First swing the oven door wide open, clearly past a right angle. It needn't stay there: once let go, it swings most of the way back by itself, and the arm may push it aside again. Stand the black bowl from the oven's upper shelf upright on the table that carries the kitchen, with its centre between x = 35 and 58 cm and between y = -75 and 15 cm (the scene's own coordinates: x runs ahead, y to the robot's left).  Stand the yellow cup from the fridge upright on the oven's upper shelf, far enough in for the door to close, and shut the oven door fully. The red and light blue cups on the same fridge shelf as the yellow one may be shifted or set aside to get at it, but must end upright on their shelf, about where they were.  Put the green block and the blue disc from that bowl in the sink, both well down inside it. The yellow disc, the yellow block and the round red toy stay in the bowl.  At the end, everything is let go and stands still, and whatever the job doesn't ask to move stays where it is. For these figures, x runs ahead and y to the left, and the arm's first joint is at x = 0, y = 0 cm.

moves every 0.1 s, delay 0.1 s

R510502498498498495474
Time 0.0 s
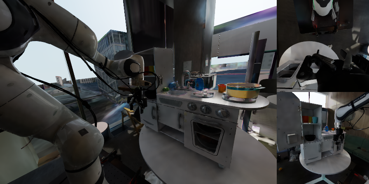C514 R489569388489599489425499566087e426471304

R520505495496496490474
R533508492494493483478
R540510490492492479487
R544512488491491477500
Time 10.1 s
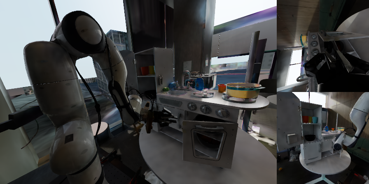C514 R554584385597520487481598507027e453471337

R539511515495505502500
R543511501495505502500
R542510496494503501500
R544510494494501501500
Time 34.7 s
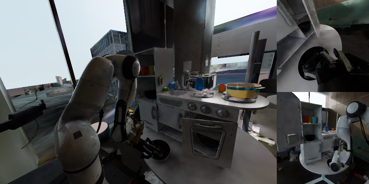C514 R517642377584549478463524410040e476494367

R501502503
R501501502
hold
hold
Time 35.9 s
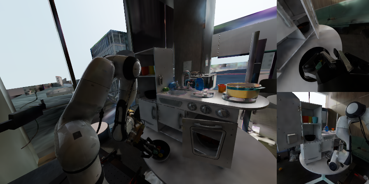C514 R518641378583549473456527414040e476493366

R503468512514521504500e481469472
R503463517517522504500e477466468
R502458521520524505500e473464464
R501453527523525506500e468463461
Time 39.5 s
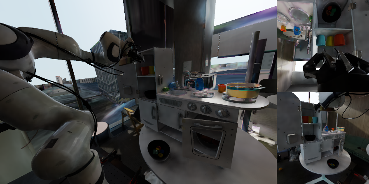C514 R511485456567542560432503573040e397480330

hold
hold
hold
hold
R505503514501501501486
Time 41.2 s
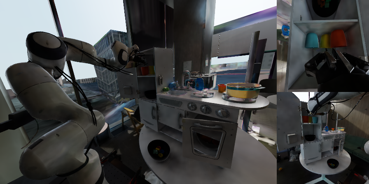C514 R520492483568543559435498576025e409480353

R508499519503500501500
R505496515
R503496512
R502496510
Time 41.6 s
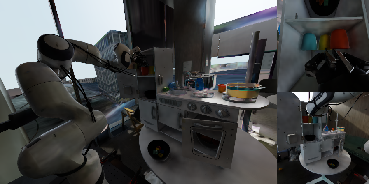C514 R523495487568543559435498576025e412481357

R502495509
R502495508
R502495508
R502495508
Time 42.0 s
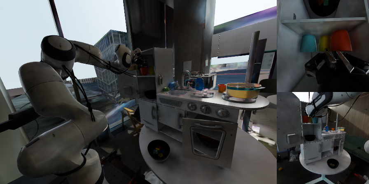C514 R524498488568543559435498576025e414481359

R501493507
R499493505
R497494504
R496494504
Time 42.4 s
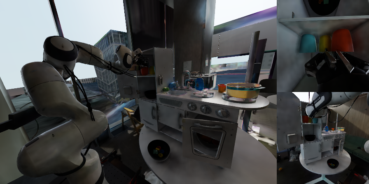C514 R526498489568542559435497576025e415481359

R496494504
R496494504
R497494503
R498494502
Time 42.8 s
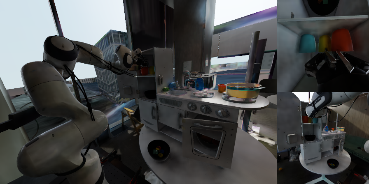C514 R525498489568542560435497576025e415481359

R499494501
R499496501
R499498500
hold
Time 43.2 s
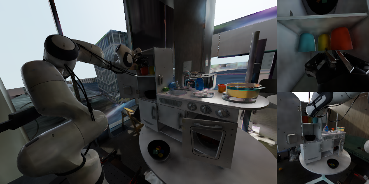C514 R525496490568542561435496576025e416480359

hold
hold
hold
hold
hold
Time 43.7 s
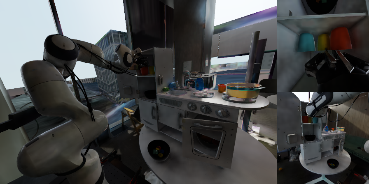C514 R524496490567542561435495576025e416480358

hold
R500500499500500500474
R500500499500500500474
R500500499500500500478
R501500499500500500486
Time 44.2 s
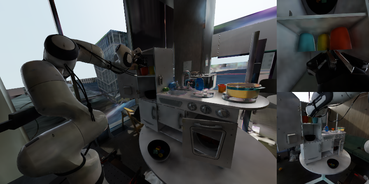C514 R524496490567542561435495576004e416480358

R501500499500500500495
hold
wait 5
R493497491
R485494483
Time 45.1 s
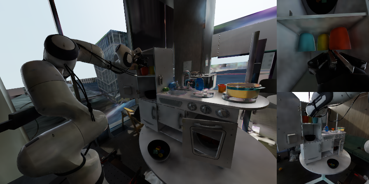C514 R525496489568542561435495576003e415480357

R475494473
R467497468
R467501468
R467501466
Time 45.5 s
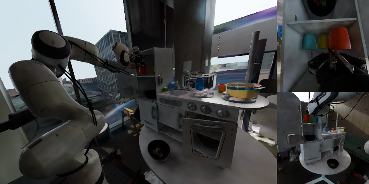C514 R517493482566542562434494575003e410479350

R467500463
R466499460498502498497
R472500466498503498497
R470485465498503499497
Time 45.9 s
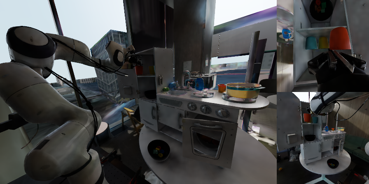C514 R508492474566542563433494574003e402479341

R468470463498503499496
R474449470
R479435479
R486428491
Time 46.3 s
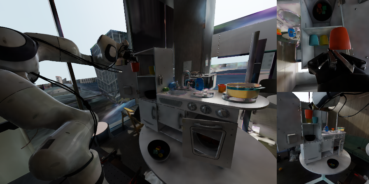C514 R501479466568541561435494576003e395481334

R492425499
R496423504497499500497
R499422506497499500497
R504422510496499500497
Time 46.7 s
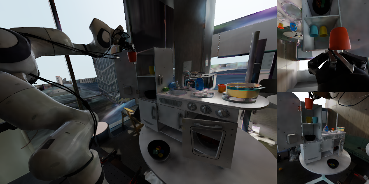C514 R497456464569540561436494576003e397481335

R507421513496499501497
R517437523497498501497
R526453532498498501497
R533467537
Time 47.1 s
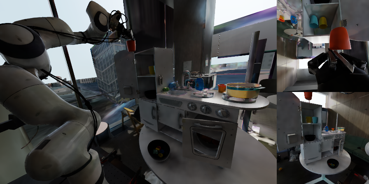C514 R500437467569540560436497576003e406477341

R527478528
R527485526
R526491526
R526496529
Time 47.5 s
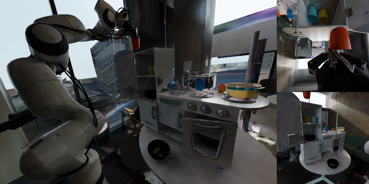C514 R509434476568541560435497576003e419476349

R524498525
R521501519
R515502514
R510503512
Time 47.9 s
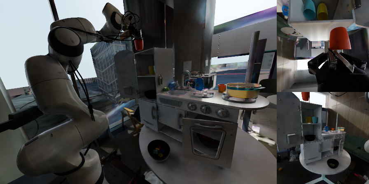C514 R517437483568542560435497576003e427476355

R507503511
R506502509
R506500508
R506499508
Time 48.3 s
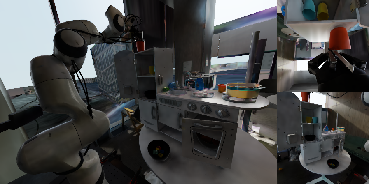C514 R519440485568543560435497576003e429477357

R506499509
R506499509
R505498509
R503498507
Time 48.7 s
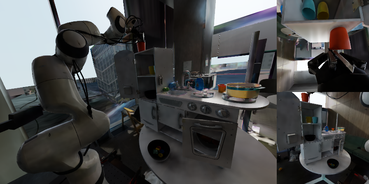C514 R521441486568543560435497576003e430477358

R501498506
R500498506
R500498506
R500498506
